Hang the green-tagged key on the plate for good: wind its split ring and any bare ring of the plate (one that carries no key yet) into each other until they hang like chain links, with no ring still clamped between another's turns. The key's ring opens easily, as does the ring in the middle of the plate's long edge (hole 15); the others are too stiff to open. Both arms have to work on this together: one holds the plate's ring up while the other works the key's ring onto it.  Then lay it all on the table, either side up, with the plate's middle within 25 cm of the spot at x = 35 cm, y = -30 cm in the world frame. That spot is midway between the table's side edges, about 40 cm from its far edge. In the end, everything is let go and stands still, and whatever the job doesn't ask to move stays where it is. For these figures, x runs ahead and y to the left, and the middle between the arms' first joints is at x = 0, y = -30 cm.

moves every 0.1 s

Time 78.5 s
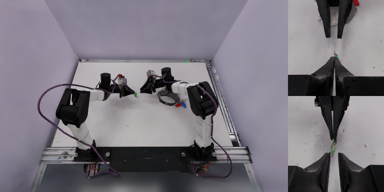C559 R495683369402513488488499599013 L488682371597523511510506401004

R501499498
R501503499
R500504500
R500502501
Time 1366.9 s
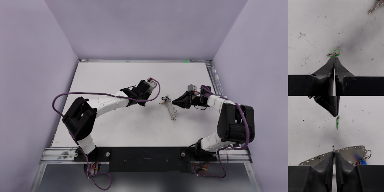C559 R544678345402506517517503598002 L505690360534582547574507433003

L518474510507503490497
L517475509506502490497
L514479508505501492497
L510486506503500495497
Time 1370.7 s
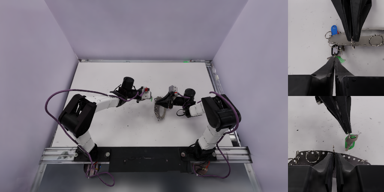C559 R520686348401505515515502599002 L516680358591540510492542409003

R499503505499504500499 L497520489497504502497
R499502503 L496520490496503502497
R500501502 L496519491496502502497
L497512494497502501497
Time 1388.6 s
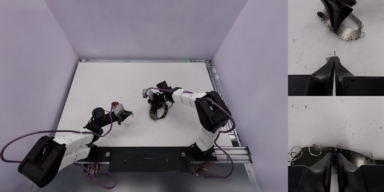C559 R514707350437577510517501599006 L484681334586520546546507412003

R498500505
R498499504
R498498504
R498498502
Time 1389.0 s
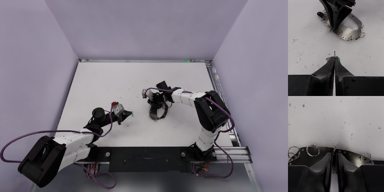C559 R513707351437577511516499599006 L484681334586520546546507412003

R498498502
R498499502
R499499501
hold
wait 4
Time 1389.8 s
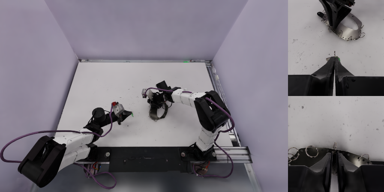C559 R513707351437577511516498599006 L484681334586520546546507412003

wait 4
R499501499
R498502500
R497503500
R496504500
R496504501
R496504501
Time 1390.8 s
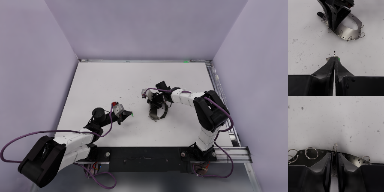C559 R513708351437577511515498599006 L484681334586520546546507412003

R497502501
R497500501
R498500501
R498500501
R498500501
R498500501
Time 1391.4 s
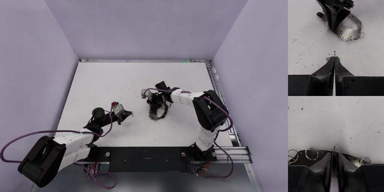C559 R512708351437577511515498599006 L484681334586520546546507412003

hold
hold
hold
hold
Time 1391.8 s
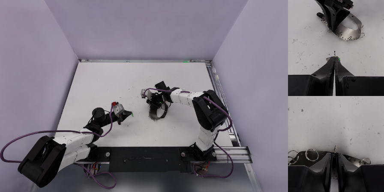C559 R512708352437577511515499599006 L484681334586520546546507412003

R500500501498502494500
R499500501497503488500
R499500500496504482500
R504503496494505478500
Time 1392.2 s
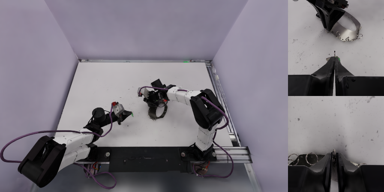C559 R508706354442581512516497599006 L484681334586520546546507412003

R510507492492506475500
R515509490491507474500
R517509489491507473500
R517507488491507472500
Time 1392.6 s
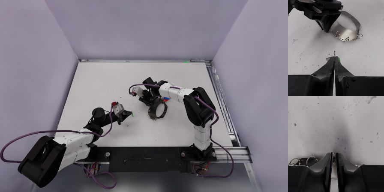C559 R506707355460591511520497598006 L484681334586520546546507412003

R518506489493505478500
R519505488494504484500
R522505488495503489500
R518503491496502492500
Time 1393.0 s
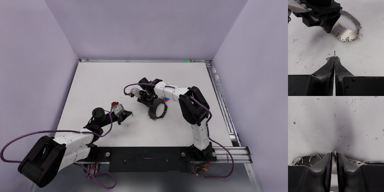C559 R507708353471595508523499597006 L484681334586520546546507412003

R514502493497501495500
R512501494497501496500
R510501495498501497500
R508501496498501497500
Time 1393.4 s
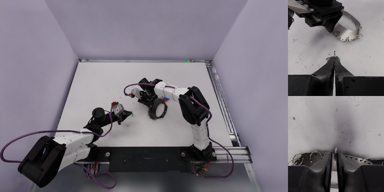C559 R509708352473596507523499597006 L484681334586520546546507412003

R505500497
R503500498
hold
hold
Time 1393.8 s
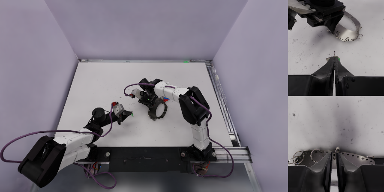C559 R510708351475597506523500597006 L484681334586520546546507412003

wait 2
R500499502
R501499503
R501499503
R501499503
R500499503501499501494
R501499503501499501494
R500499503
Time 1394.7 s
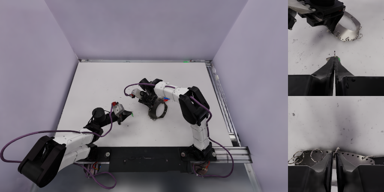C559 R510708352475597506524500597004 L484681334586520546546507412003

R500499503
hold
hold
hold
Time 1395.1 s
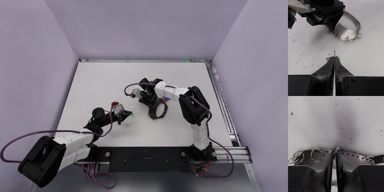C559 R510708352475597506524500597004 L484681334586520546546507412003

hold
hold
hold
hold
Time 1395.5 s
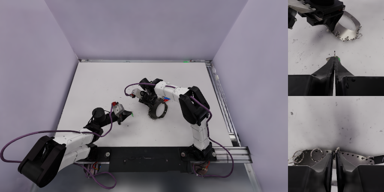C559 R511708352475597506523500597004 L484681334586520546546507412003

R500499500500500500514
R500499501500500500510
R501499502500501500508
R501499503
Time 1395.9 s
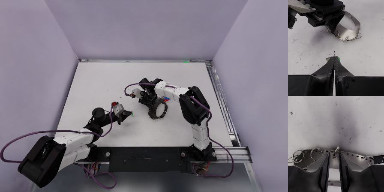C559 R511708352475597506523500597014 L484681334586520546546507412003

R501499504
R500499504
R500498504
R499498505
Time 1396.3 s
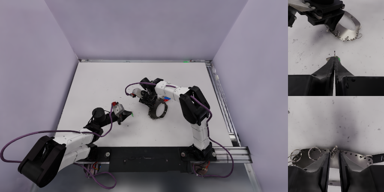C559 R511708353475597506524500597014 L484681334586520546546507412003

R498498505
R497498504
R498499503
R498500502
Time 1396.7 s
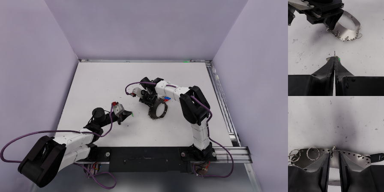C559 R511708354475597507524499597014 L484681334586520546546507412003

R498500502
R498500502
hold
R501503499
